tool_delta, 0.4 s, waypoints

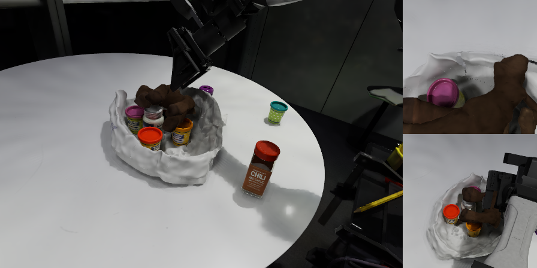R -20 230 519, -71 70 -4, 24 30 92, 74. Camera 348, 7 57 82, 99 -13 0

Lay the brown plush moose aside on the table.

R483503519499497502500
